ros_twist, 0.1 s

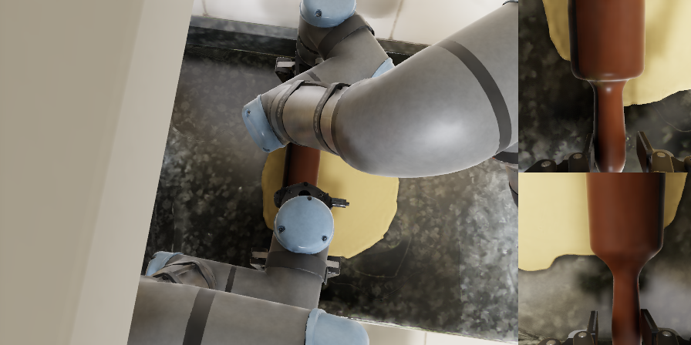R 607 -300 41, 0 0 -100, 51 86 0, 41. L 330 -138 38, 0 1 -100, -50 -86 -1, 41. Camera 118 12 1336, 29 -12 -95, -39 -92 0

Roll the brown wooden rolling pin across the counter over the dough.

right_twist: {linear: {x: -0.026, y: -0.046, z: -0.001}, angular: {x: 0.00, y: 0.00, z: 0.00}}
right_gripper: {position: 0.040}
left_twist: {linear: {x: -0.030, y: -0.048, z: -0.001}, angular: {x: 0.00, y: 0.00, z: 0.00}}
left_gripper: {position: 0.040}
